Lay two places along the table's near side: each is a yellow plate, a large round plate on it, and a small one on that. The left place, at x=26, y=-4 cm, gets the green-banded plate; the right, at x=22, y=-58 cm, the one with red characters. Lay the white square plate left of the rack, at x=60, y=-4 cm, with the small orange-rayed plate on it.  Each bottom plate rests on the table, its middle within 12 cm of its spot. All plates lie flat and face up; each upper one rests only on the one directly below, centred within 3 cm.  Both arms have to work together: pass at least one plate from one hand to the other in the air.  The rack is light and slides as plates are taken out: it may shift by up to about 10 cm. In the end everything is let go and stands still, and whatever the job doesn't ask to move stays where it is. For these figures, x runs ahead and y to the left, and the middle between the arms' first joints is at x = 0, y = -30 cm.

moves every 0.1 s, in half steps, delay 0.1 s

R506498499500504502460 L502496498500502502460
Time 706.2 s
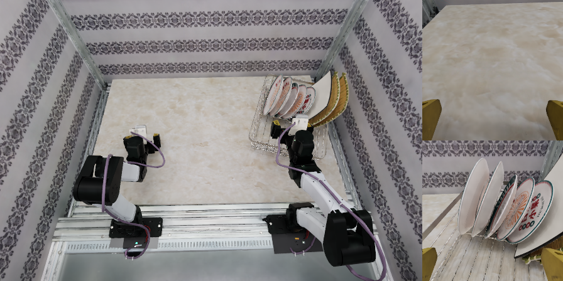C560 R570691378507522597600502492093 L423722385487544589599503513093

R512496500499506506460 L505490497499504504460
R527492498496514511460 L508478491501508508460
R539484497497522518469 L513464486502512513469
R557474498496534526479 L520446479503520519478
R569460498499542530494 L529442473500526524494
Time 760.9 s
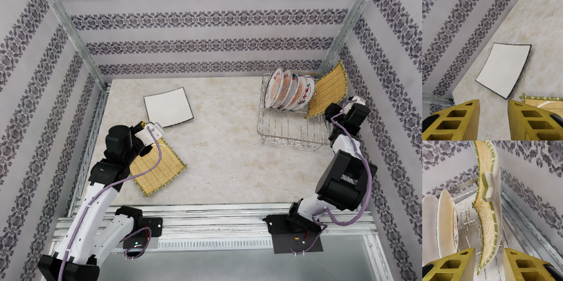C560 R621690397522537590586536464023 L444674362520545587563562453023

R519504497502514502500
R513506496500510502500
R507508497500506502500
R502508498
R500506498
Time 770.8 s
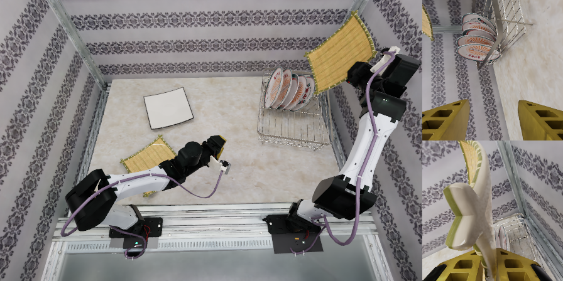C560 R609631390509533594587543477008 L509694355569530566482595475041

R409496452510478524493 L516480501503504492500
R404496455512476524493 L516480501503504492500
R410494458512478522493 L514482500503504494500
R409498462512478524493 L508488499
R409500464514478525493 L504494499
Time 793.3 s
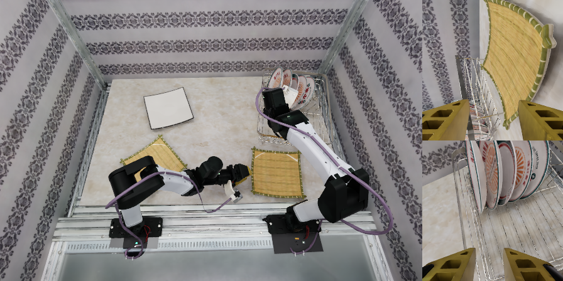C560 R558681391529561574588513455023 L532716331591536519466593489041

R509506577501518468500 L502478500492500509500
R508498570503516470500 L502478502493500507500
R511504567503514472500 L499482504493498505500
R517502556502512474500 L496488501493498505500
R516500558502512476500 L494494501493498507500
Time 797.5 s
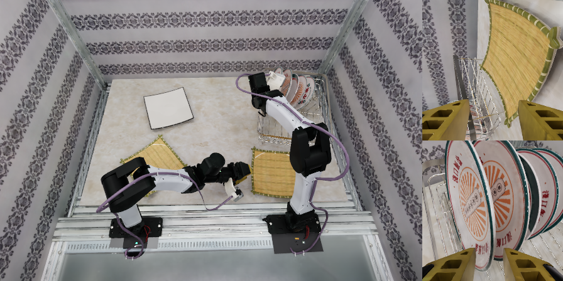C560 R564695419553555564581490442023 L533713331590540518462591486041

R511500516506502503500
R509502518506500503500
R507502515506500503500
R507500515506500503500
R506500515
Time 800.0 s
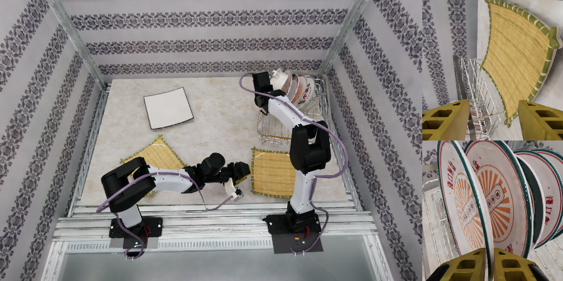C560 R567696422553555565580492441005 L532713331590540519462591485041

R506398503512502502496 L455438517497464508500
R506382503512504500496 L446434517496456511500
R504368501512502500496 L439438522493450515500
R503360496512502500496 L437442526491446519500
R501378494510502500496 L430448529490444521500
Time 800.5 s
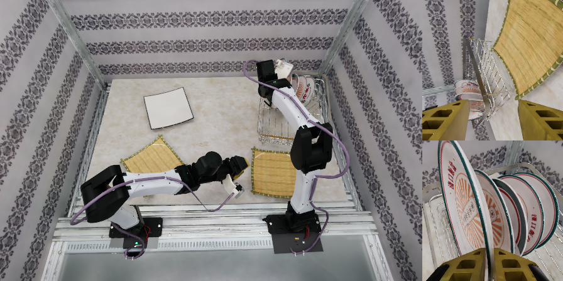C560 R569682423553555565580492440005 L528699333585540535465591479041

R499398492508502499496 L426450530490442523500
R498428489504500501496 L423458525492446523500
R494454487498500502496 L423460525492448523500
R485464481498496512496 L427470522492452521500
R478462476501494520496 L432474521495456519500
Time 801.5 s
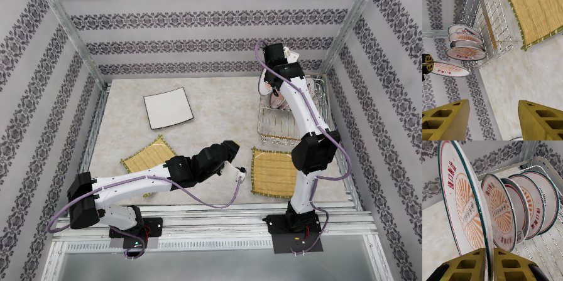C560 R562668416532568566585509449005 L518682340559551562469586459041

R470460405513486563496 L481518517500488510500
R468480413512484561496 L477508514501490506500
R467490421512484559496 L478504512501490506500
R466492425514484559496 L478506512501490506500
R466488425516482560496 L478506510501490506500
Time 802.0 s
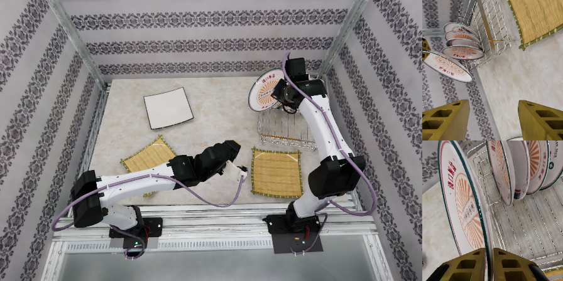C560 R561671396503578562581535453005 L518684341557553563468585458041

R465486423518482560496 L480504509501492504500
R461486420520480562496 L485504506499494504500
R455492417517478564496 L489502502
R450496414517476566496 L492500499
R445498418515474567496 L496496497
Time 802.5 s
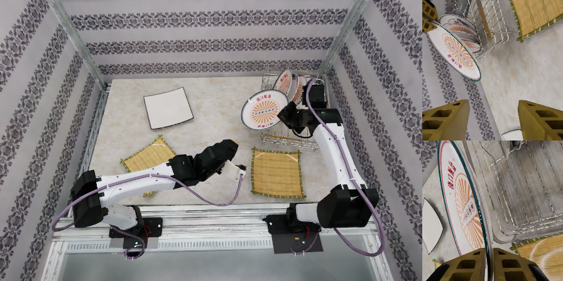C560 R561679377474576559568558455005 L516685342553554565467584457041

R443500421515472567496 L498494498
R446496436516474562496 L500494498
R449492444517476554496 L500492498
R456484460519478544496 L500494498
R463478469519480534496 L500494498
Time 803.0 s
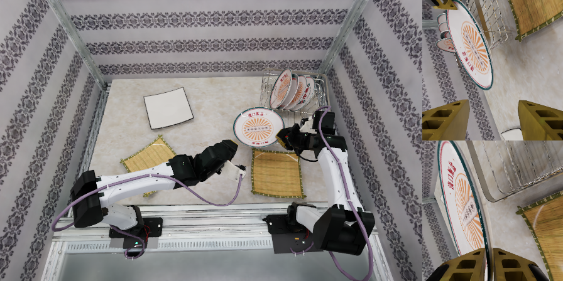C560 R558688362446565554548576456005 L515685342552555565467584457041

R471474481520482526496 L502496498
R474474485519484519496
R476472488520486514496
R477470490521488510496
R479468492519488509496
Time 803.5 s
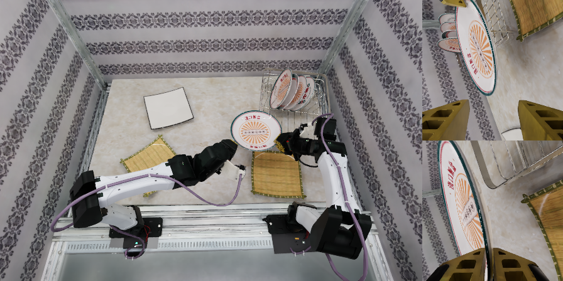C560 R557689359438559552541581458005 L515684342553554565467584457041

R481470495519488507496
R481472495517488507496
R483472495517490507496
R485476495515490507496
R487482496509492506496
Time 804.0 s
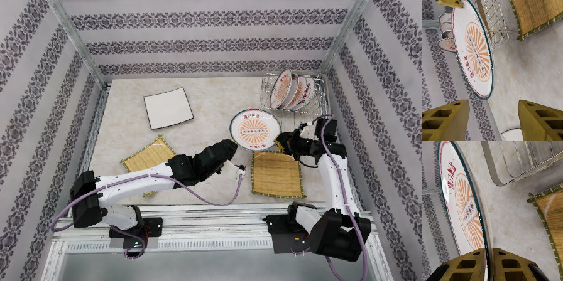C560 R556687359436555554541583463005 L515684342553554565467584457041

R492492497505496505496
hold
hold
hold
hold
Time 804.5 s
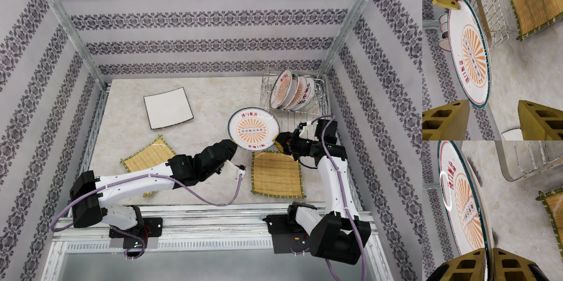C560 R554685358433551554540586467005 L515684342553554565467584457041

hold
L510504510505500497500
L521508520507500493500
L530516527507500493500
L533530534
L528538535
L525534533
L520520524
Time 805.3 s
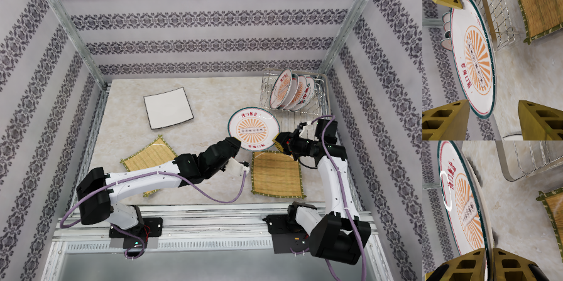C560 R554685358433551554540586468005 L520687347553551567471586458041

L519514519
L519512518
L521512520
L521512520
L521510520
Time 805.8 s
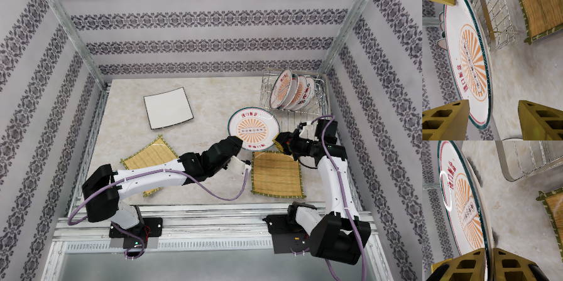C560 R554685358433551554540586468005 L521690349553551568471586458041

L519506518
L518506515
L516506515
L514506513502504500481
L512504510502504500481
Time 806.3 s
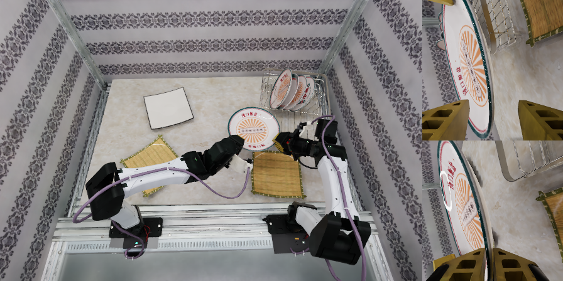C560 R554685358433551554540586468005 L523691351553551568471586458037

L510504510502504500490
L511504508
L509504508
L509504506
L506502503502502500477
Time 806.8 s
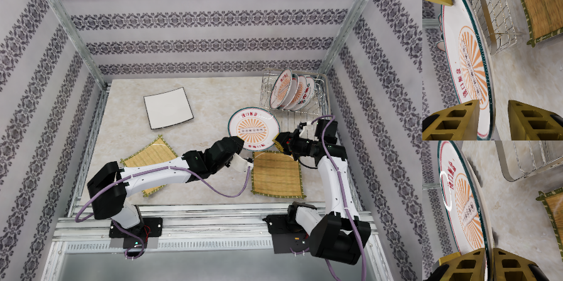C560 R554685358433551554540586467005 L524691352554551567470586459023

L504500503502500498477
L502498502500500498493
L500500500
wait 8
R500506498496500499533 L502494500502500498496
R500510498494500499533 L502486502503498494496
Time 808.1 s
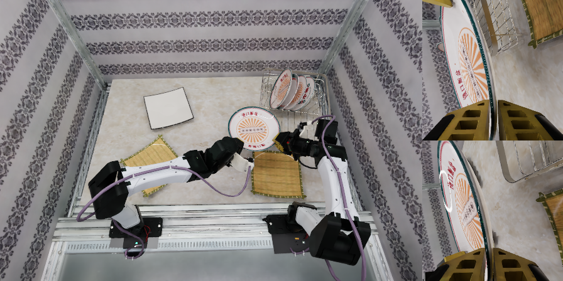C560 R554685358433551554540586468010 L524691352554551567470586459004

R507508495492502497522 L504480503505498493496
R512506490492502497500 L505474505506498491496
R521498483492502497500 L505474505506498491496
R526486478 L505472505506498491496
R527472474501494496500 L505474505506498491496
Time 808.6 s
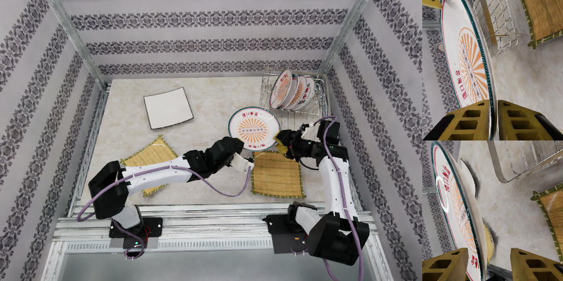C560 R557685357435553555538585464036 L525691352555551567470586459004

R525468470503492496500 L505474505506498491496
R522472469502490498500 L503476505505498493496
R517478470500490498500 L503476505505498493496
R519476485503492494486 L503480505505498493496
R523472498506494489486 L504480503505498495496
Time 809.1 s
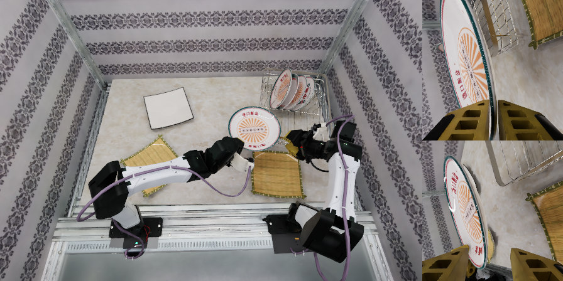C560 R564680354437553557538585464033 L525691352555550567471586459004

R528472517509500485492 L504482503503498494496
R531472532511504482500 L502484502503498494496
R532476550514510476500 L502484502
R539478570515516470500 L502486502
R539476592518522465500 L502486502
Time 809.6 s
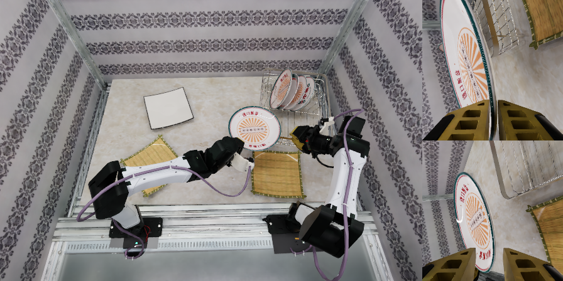C560 R569675358442553562543585468023 L525691352555550567471587459004

R538474608521526463500 L502488502
R536472624525532460500 L502484490503502496496
R536470634530536456500 L504484478502504498496
R533466648534540453500 L508482451504510501496
R534464658539544452500 L515478427504516501496
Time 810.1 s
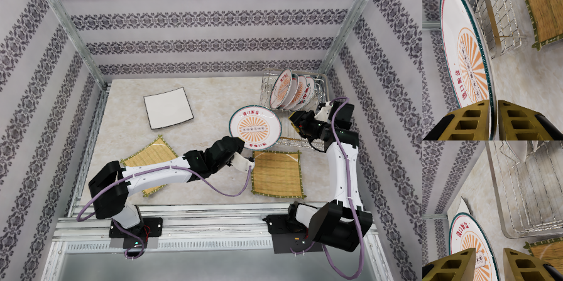C560 R569674375459556572555578471023 L526690352556549567472587460004

R534462656540546454500 L524488399504522503496
R535458648540546454500 L526504387501526506496
R535452628539542460500 L526534397498526512496
R534446611537538464500 L527558411495524515496
R532446583533530473500 L531578438495522517496
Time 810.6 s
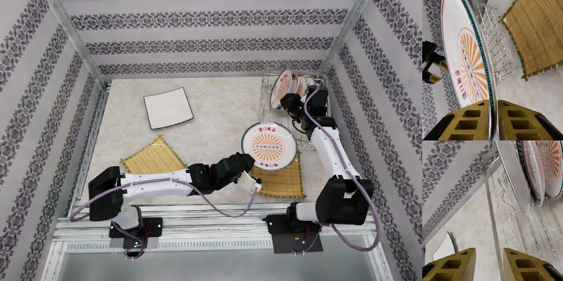C560 R569676398484552584567568471023 L533690333567548557466587466004

R528450564528524478500 L542600456492522521496
R523456543521518483500 L552616481490522523496
R515460531517514487500 L559614498488522520496
R510464526514510490500 L557586510490520512496
R508468522514510490500 L557556520493518503496
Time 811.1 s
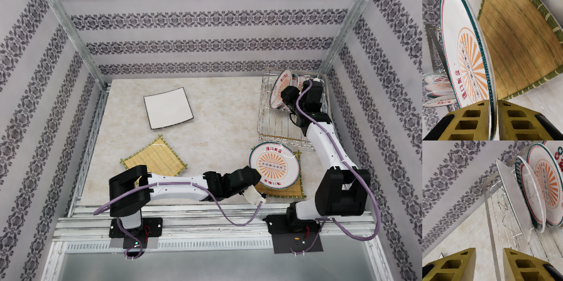C560 R571674404495546589570565470023 L541711327564562545449579465004

R508470522512508492500 L541528519497512495496
R506472521512508492500 L529520511499508494496
R507476517509506493500 L518510499499508496496
R506486511507504495500 L515504494498508498496
R505492505 L509506495
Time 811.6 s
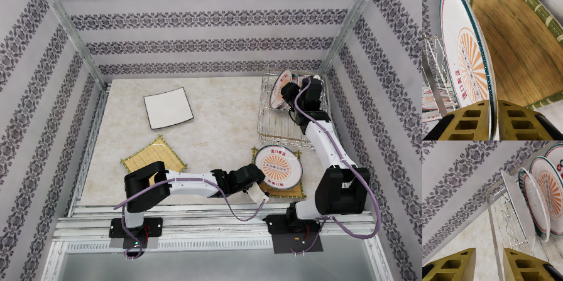C560 R571671406498542591570565471023 L546718330566562542448578466004

L507508497
L505508497
L504508499
L504506499
hold
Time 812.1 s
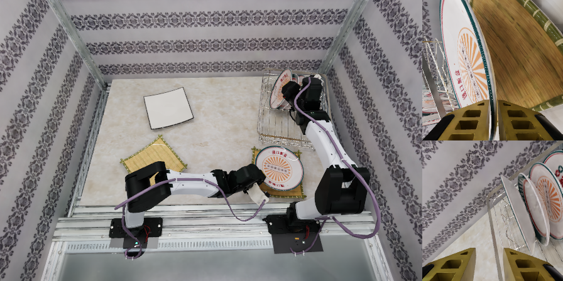C560 R572670407500541591571565471023 L546719329567563540447578466004

L502498500
L502496502
hold
hold
hold
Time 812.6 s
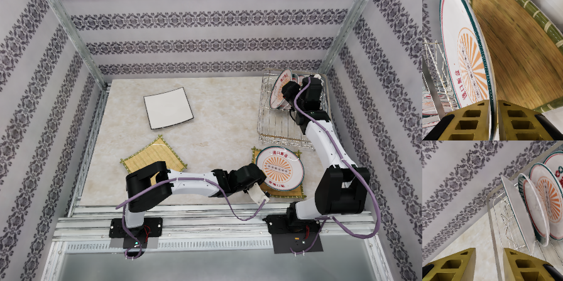C560 R572670407500541591571564471023 L547719330567562539447578467004

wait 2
L500516500
L502528500
L502528500
L502530500
L502526500
L502524500
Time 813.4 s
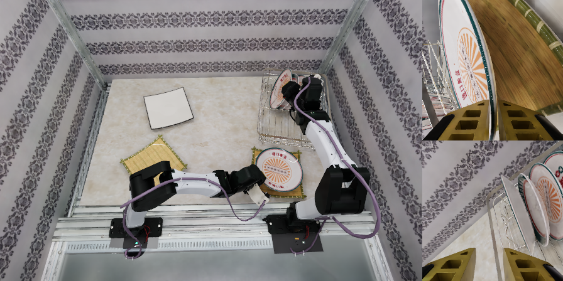C560 R572670407500541591571564471023 L547722330566564539446577466004

L498528500
L494526499
L492528497
L489532496
L487538496
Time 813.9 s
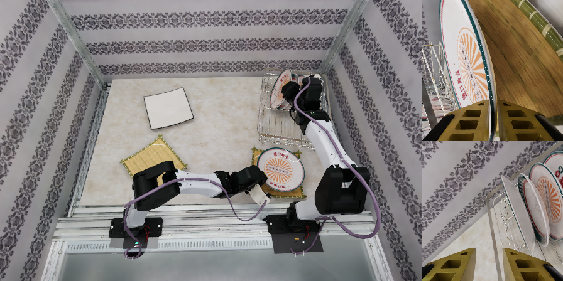C560 R572670407500541591571564471023 L549724330568562539448579467004

L485538495
L487534496
L487526496
L487522496
L487520496
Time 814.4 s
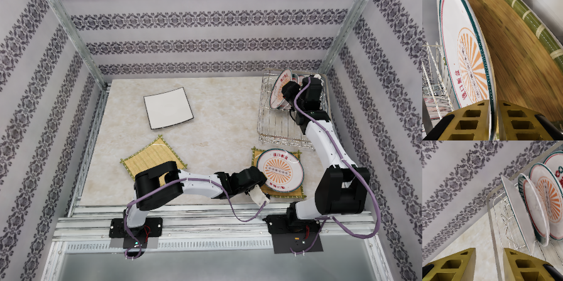C560 R572670407500541591571564471023 L549726330568562539448578467004

L487522496
L487520496
L492512499
L498504500
hold
